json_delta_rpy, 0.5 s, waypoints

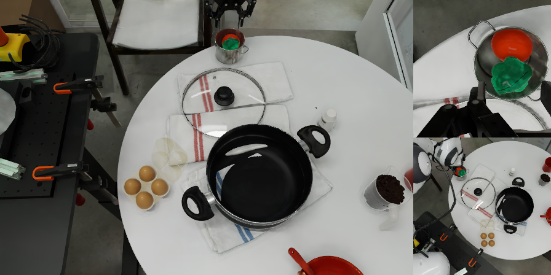R 540 339 128, 0 3 -100, 100 -2 0, 57. Camera 451 -351 765, 0 46 -89, 100 -6 -2

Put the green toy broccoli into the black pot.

{"arm": {"position": {"x": 5.6, "y": 1.7, "z": -55.0}, "rotation": {"roll": -1.6, "pitch": 0.2, "yaw": 7.7}}}
